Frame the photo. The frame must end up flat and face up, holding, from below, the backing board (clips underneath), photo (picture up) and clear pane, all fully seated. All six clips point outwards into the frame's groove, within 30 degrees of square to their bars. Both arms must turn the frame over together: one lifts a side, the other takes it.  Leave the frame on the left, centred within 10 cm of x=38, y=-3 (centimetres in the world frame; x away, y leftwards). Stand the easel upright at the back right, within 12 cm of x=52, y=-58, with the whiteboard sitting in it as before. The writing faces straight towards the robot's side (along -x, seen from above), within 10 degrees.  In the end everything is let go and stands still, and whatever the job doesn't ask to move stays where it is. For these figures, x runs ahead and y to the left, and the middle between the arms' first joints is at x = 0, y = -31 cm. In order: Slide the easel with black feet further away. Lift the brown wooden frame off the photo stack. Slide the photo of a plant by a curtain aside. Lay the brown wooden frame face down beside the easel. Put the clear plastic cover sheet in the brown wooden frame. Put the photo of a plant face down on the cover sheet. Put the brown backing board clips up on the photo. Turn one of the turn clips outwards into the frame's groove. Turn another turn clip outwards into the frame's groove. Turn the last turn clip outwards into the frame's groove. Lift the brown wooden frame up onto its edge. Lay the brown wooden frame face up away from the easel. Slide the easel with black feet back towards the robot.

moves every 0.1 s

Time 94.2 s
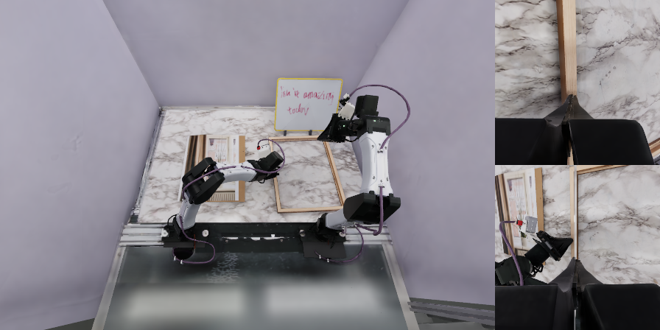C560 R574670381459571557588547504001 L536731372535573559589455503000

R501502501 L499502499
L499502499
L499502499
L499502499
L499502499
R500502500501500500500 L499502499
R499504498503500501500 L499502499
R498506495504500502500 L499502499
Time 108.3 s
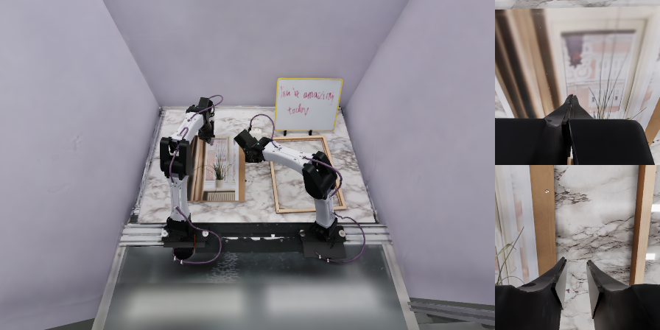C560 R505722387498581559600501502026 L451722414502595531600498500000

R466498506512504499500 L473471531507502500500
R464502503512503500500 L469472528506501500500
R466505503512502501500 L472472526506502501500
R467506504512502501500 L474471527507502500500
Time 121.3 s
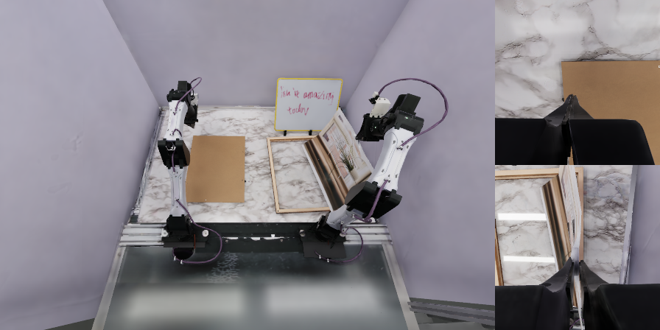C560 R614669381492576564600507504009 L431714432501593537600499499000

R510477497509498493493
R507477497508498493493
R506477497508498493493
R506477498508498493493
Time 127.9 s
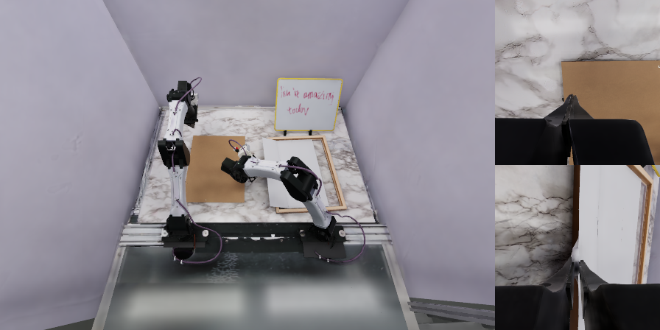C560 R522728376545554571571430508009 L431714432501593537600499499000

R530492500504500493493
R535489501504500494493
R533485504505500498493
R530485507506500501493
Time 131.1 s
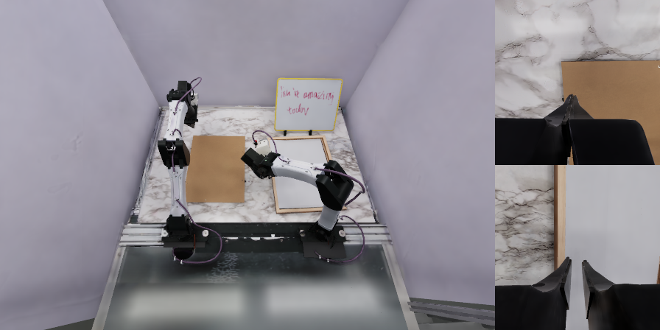C560 R532719374527567569590456508016 L431714432501593537600499499000

R493488506504500503500
R495491504503500502500
R498496502
hold
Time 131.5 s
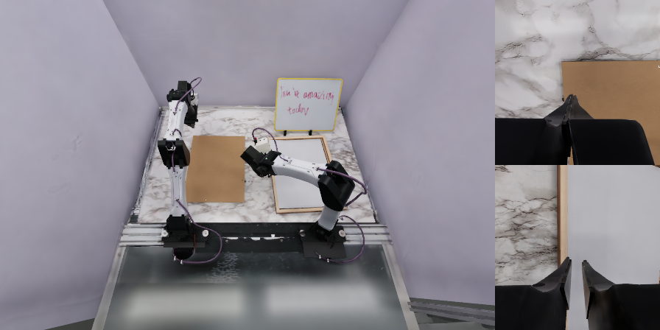C560 R531716375525566571591459507016 L431714432501593537600499499000

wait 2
R513505504500498504500
R526510507498496509500
R540514506497496511494
R544516506495496510494
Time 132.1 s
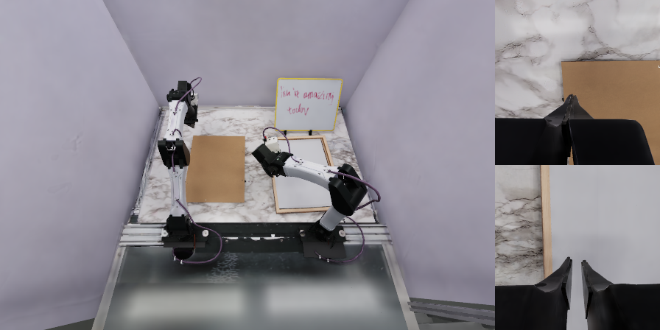C560 R541717377522568570594465505012 L431714432501593537600499499000

R530516504496494509500
R526519502495492508500
R528522501494492508500
R527520501494492507500
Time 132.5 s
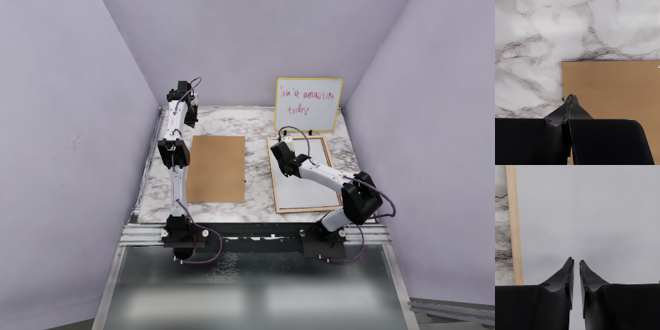C560 R553720378517571568596473505010 L431714432501593537600499499000

R529518502495493508500
R528518502496492509500
R525519501496492508500
R527518503498493508491
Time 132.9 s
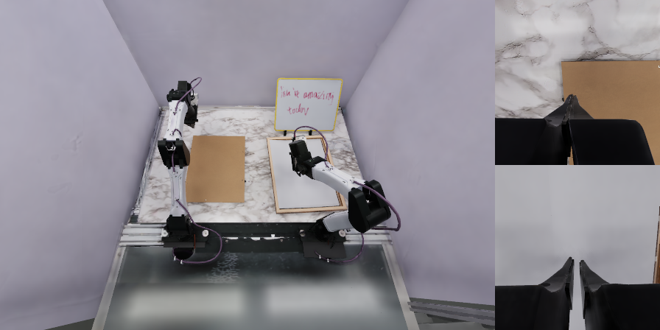C560 R566722379512574567598480505007 L431714432501593537600499499000

R526517506500494508491
R528517507501495507500
R522523504500496505500
R511527501499494504500
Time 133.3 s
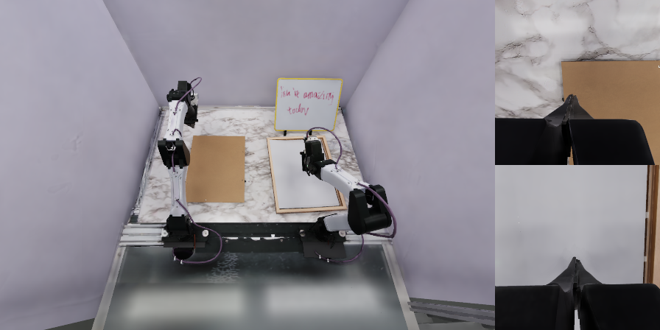C560 R577726380511574567599484501000 L431714432501593537600499499000

R504531498497494503500
R503531496496494502500
R501527497496495502500
R499526496497495501500
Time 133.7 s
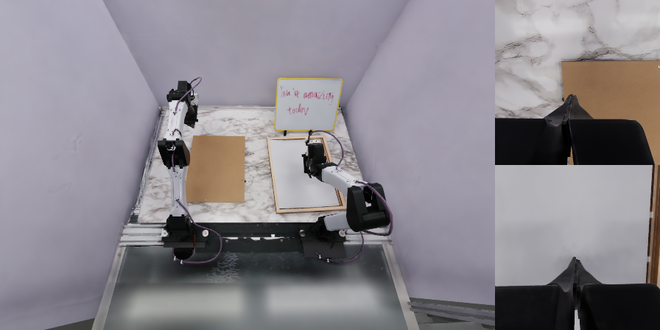C560 R579730380509574566599485502000 L431714432501593537600499499000

R496525497497495501500
R496523497497495501500
R496524495496495501500
R497523494496496501500
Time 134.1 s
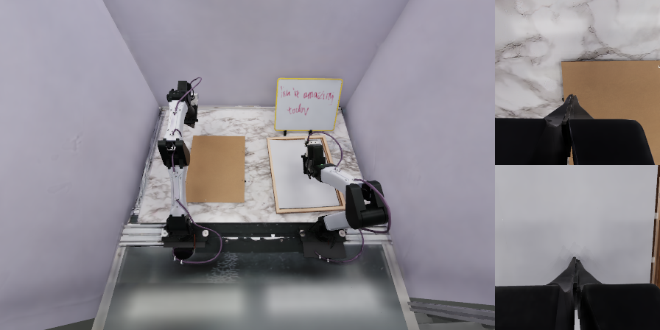C560 R579732380509574566599485503000 L431714432501593537600499499000

R497523493496496501500
R497521494496496501500
R496519494496495501500
R498517495496495501500
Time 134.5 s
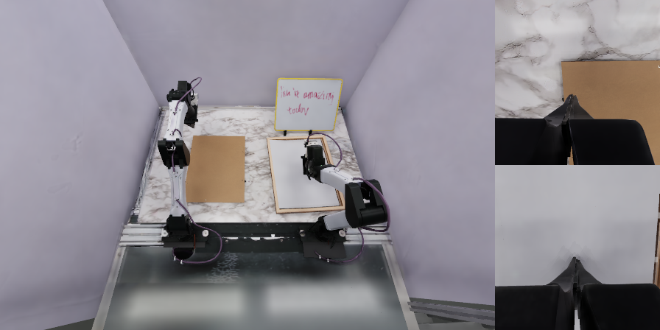C560 R579734380509574566599485503000 L431714432501593537600499499000

R500517494496495501500
R502517494496496502500
R503517493496497502500
R501517493496496501500
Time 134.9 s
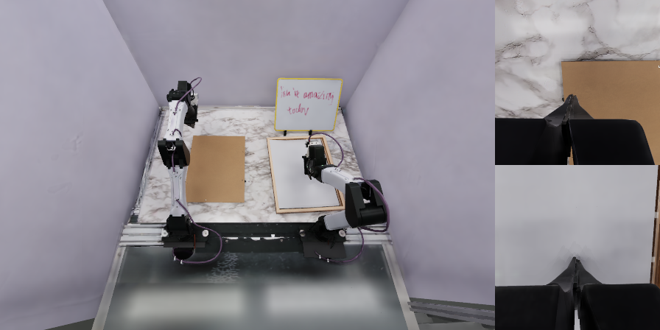C560 R581734380509575566599485503000 L431714432501593537600499499000

R498517493496496501500
R496516494497495501500
R496516494497496501500
R496516494497496501500
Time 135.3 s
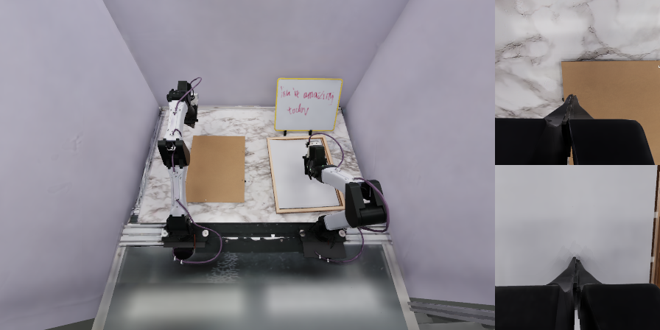C560 R581734380509575566599485503000 L431714432501593537600499499000

R496515494496496502500
R497514494497496501500
R498509496498497501500
R499508495497498501500
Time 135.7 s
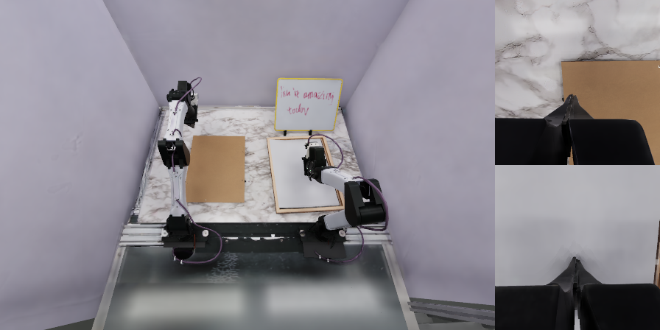C560 R580736380507574566599486505000 L431714432501593537600499499000

R499508494496499501500
R499508494496500501500
R499508494496500500500
R499508493496500500500
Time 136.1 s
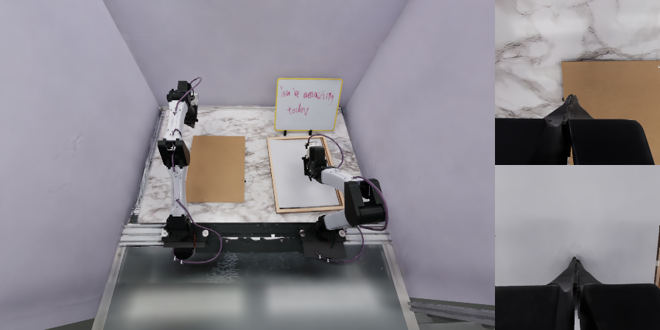C560 R580736380507574567599486506000 L431714432501593537600499499000

R500508493496500500500
R500508493496500500500
R499508493496500500500
R500508492496500500500
R501508491496500500500
R502508490496500500500
R503508489495500500500
R504508487495500500500
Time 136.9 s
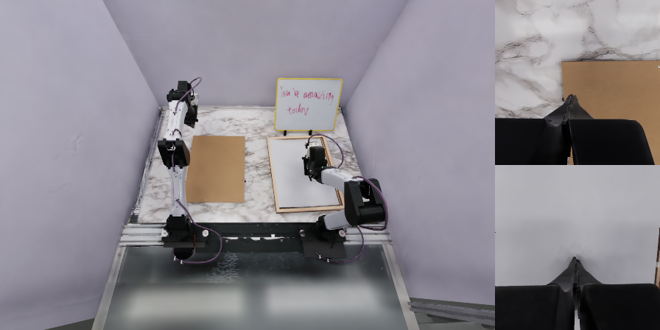C560 R580736380506574567599486506000 L431714432501593537600499499000

R506508486495500500500
R507508485495500499500
R506508485495501499500
R506508485494501498500
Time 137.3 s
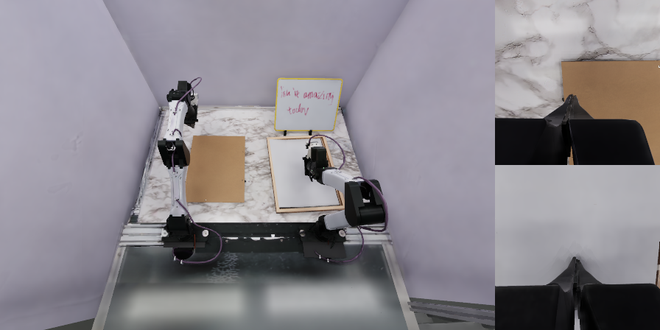C560 R580736380504573568599488507000 L431714432501593537600499499000

R506508485494501498500
R506508485494501498500
R506508485494501498500
R506508485494502498500
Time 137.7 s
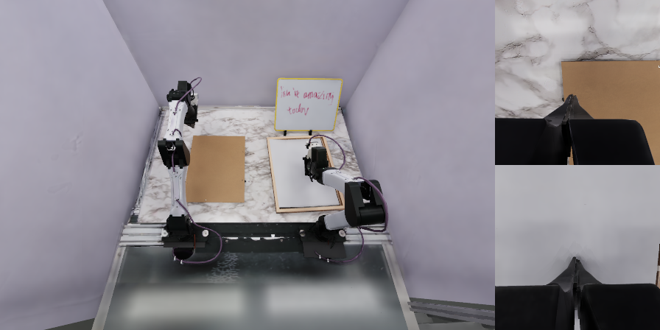C560 R580736380503573568599489507000 L431714432501593537600499499000

R506508485494502498500
R505508486493502498500
R505508487494501498500
R504507490494501498500
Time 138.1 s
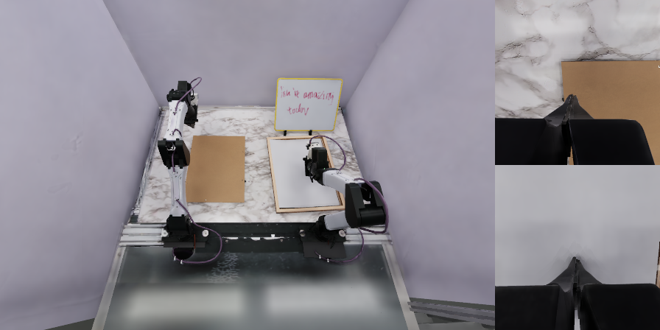C560 R581736379504573568599488507000 L431714432501593537600499499000

R504506491495501498500
R503506492495501498500
R503506492495501498500
R503506492495501498500
R503506492496501498500
R503506493496501498500
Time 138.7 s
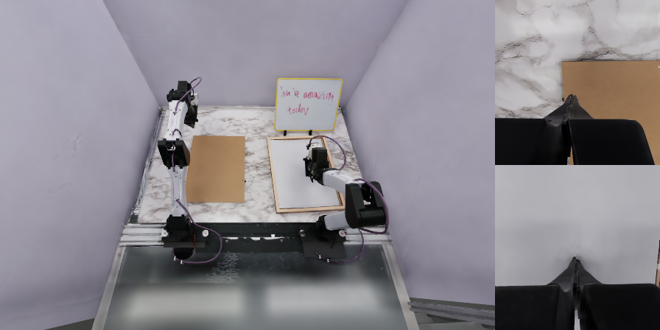C560 R581736379504574568599488507000 L431714432501593537600499499000

R503506493496501498500
R503506493496501498500
R502506493496501498500
R502506493496501498500
R503506493496501498500
R503506493496501498500
R502506493496501498500
R502506493496501498500
R504506493496501498500
R505506493496500498500
R506506492496501498500
R507506492496501498500
R507506493496501499500
R506506493496501499500
R505506494497500499500
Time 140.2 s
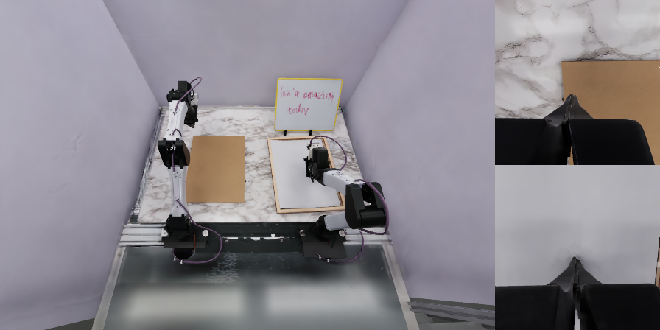C560 R582736378505574567599488507000 L431714432501593537600499499000

R504506494497500499500
R504506495497500499500
R504506495497500499500
R504506495497500499500
R504506495497500499500
R503506495497500499500
R503506495497500499500
R504506495497500499500
R504506495497500499500
R504506495497500499500
R502506493495500498500
R501505492493500498500
R500495493493498499514
R499485494494496499510
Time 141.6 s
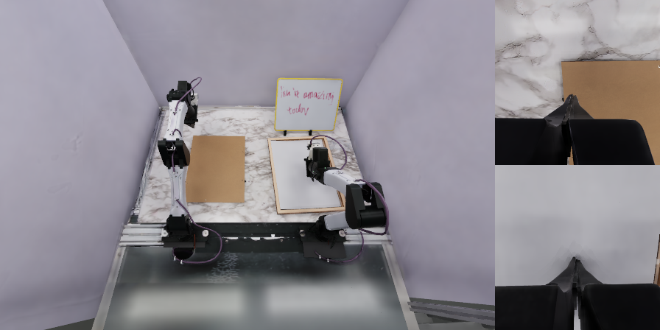C560 R583736377506577564599487507006 L431714432501593537600499499000

R509481498494496501518
R517478505495497503508
R526478514497498505516
R529477522500497506510
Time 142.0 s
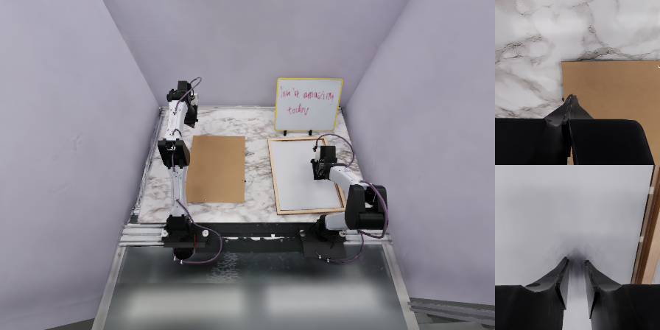C560 R592736369508587549599488506024 L431713432501593537600499499000

R528476532503496506517
R529475537505495506510
R532472544508495505517
R532470548512496504510
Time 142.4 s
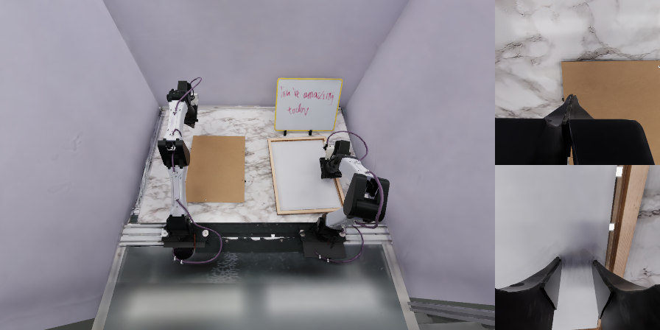C560 R603736368504593537600494505043 L431713432501593537600499499000

R524471548514495502507
R520478547515496501500
R518484546515496500500
R521487547516498499500
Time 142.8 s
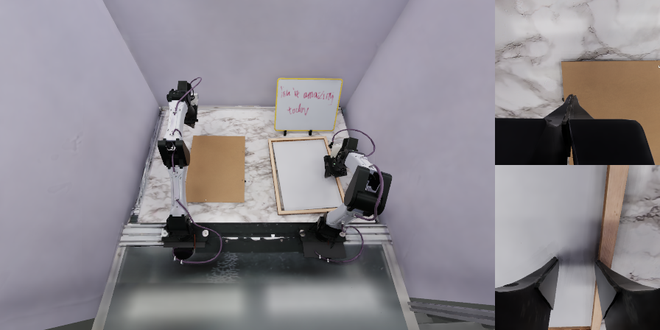C560 R607736370499594534600499505047 L431713432501593537600499499000

R520488546517498498500
R516488545518498497500
R513490544517498496500
R512492543517498496500
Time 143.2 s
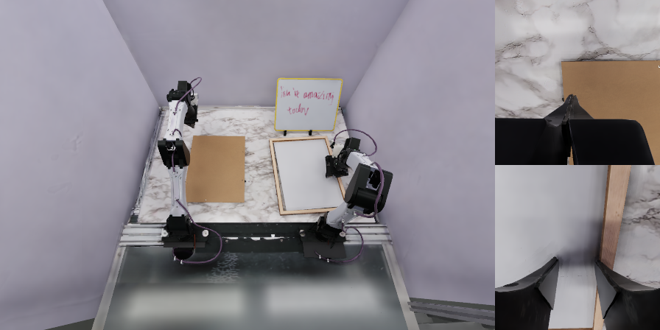C560 R608737370498594533600500505047 L431713432501593537600499499000

R512495543517498496500
R512495543517498496500
R512497542517498496500
R512498541517498496500
R512499540517498496500
R512501539517498496500
R512501539516498496500
R512501539516498496500
R512501539516498496500
R512501539516498496500
R512501539516498496500
R512501539516498496500
R512501539516498496500
R512501539516498496500
R511501539516498496500
R511500539516498496500
R511501539516498496500
R511501539516498496500
R511501539516498496500
R511501539516498496500
R511501539516498496500
R500500500500500500500
hold
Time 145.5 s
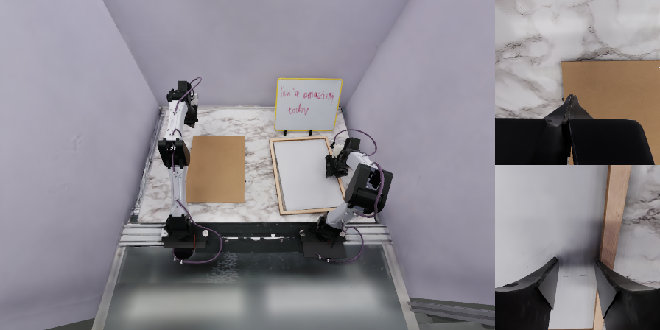C560 R608737370498594534600500505047 L431713432501593537600499499000

hold
R501500503
R501500503
R500496501
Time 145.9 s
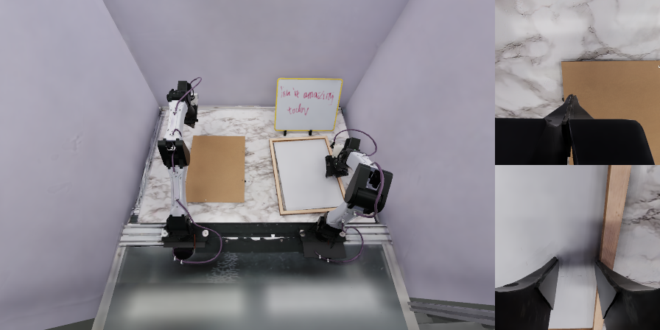C560 R608737370498594534600500505047 L431713432501593537600499499000

R499493499499500500500
R498488499
R497482502
R496478504502501501500
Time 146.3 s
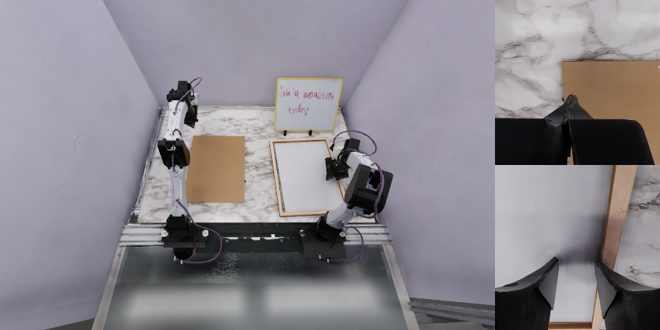C560 R608737365498597526600501505047 L431713432501593537600499499000

R495473507503501501500
R496457520509502500500
R498441534516503498500
R502444544521503496491
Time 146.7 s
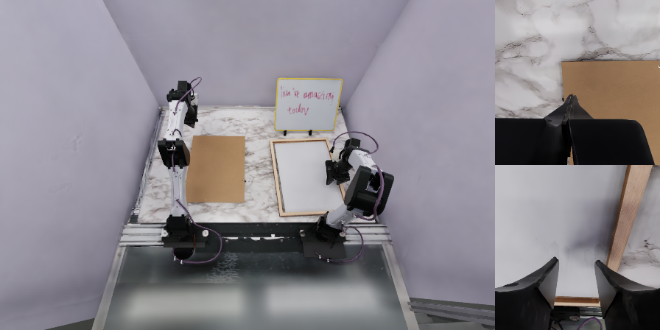C560 R606731359496599516600504503046 L431713432501593537600499499000

R493444546525503495491
R481449543526502495494
R468455541527501496495
R461458540531502496495
